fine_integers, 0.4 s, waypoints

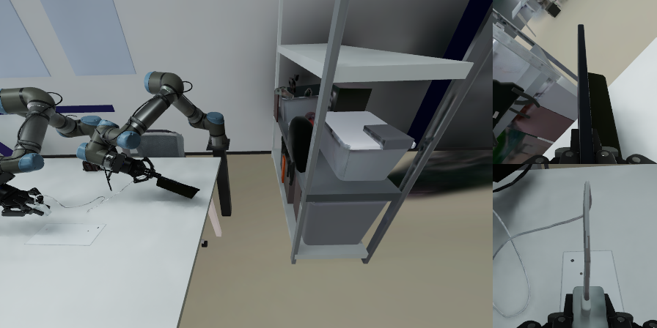R 769 -165 138, 1 77 -64, 100 -3 -3, 26. L 596 249 172, 0 89 -45, 67 -33 -66, 11. Camera 1321 682 716, -83 -2 -56, -1 100 -3
76949,-16544,13770,-17313,-16525,-7851,2603,59595,24855,17185,-19317,-7473,-4616,1057

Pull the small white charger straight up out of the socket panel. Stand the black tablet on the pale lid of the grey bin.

74058,-11273,21501,-18031,-14459,-7331,0,57722,32255,25816,-19078,-7961,-4306,1
